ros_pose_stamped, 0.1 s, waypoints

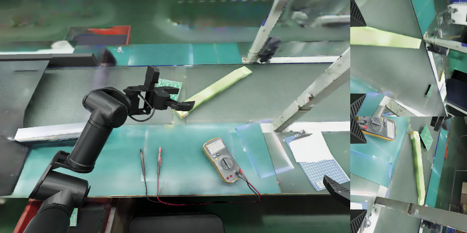R 264 -445 234, 75 31 -59, 39 -92 2, 108. L 574 -60 150, 35 -81 -46, -80 -52 30, 108. Camera 158 4 717, 50 -1 -87, -2 -100 0
right_pose: {position: {x: 0.2642, y: -0.4455, z: 0.2344}, orientation: {x: -0.871, y: -0.184, z: -0.448, w: 0.081}}
right_gripper: {position: 0.1078}
left_pose: {position: {x: 0.5743, y: -0.0596, z: 0.1496}, orientation: {x: 0.784, y: -0.340, z: 0.380, w: 0.355}}
left_gripper: {position: 0.1078}

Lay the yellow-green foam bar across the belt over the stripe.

left_pose: {position: {x: 0.5870, y: -0.0814, z: 0.1215}, orientation: {x: 0.804, y: -0.389, z: 0.353, w: 0.279}}
